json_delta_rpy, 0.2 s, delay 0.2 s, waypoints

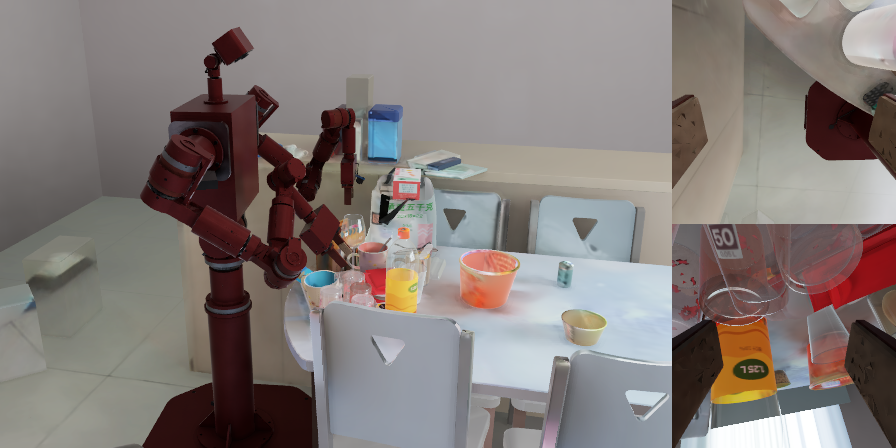R 370 -103 165, 64 4 -77, 14 98 17, 55. L 337 407 172, 1 -2 -100, 0 -100 2, 74. Camera 530 -1837 897, -10 93 -34, 99 11 0

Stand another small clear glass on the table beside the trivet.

{"right": {"position": {"x": -8.8, "y": -9.7, "z": -12.6}, "rotation": {"roll": -3.5, "pitch": 0.4, "yaw": -1.5}}, "left": {"position": {"x": 0.0, "y": 0.5, "z": 0.0}}}
